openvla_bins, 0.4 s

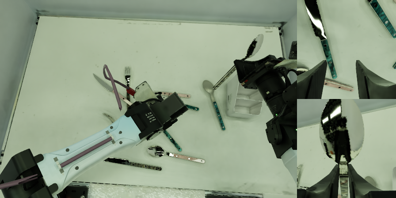R 272 -107 555, -19 -85 49, 91 4 42, 12. L 55 76 666, 14 -7 99, 80 -58 -15, 41. Camera 749, -1 -28 -96

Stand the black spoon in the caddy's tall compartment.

160 122 117 146 169 139 0 141 137 133 116 89 126 119
